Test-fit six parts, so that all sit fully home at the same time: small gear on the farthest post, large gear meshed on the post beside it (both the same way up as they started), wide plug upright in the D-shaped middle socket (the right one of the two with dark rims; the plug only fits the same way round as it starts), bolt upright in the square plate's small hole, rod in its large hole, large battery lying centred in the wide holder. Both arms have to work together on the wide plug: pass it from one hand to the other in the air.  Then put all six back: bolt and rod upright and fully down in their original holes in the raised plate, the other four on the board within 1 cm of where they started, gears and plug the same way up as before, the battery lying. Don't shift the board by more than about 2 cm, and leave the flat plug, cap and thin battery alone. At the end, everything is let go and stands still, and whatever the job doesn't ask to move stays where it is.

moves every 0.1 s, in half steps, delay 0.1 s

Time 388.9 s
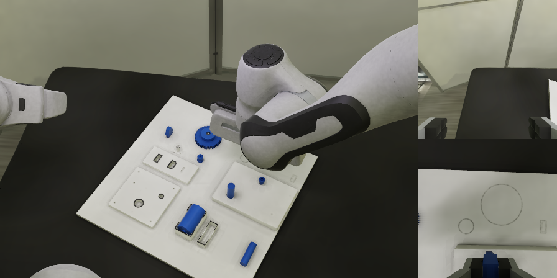C553 R528726409503600499588497453011e584604335 L411690420508571570599499490076e402597302

R564498477503500508490
R568502477503500506490
R566504477503498506490
R568508479503498506490
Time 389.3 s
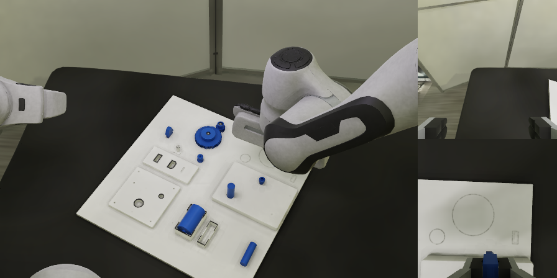C553 R538726407502600499589498454011e589601333 L411690420508571570599499490076e402597302

R556506482503498508490
R539520486503500508490
R519528488503500506490
R507534489505500506490
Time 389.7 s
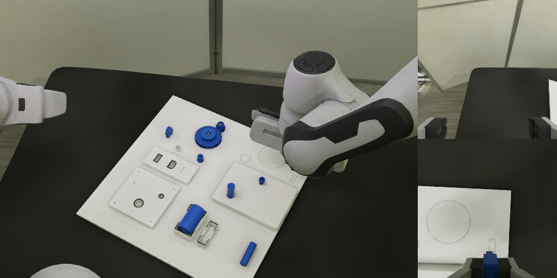C553 R547727405502600498589498454011e593600331 L411690420508571570599499490076e402597302

R501538494505500506490
R498536496505500506490
R496536498503502506490
R494536501503502506490
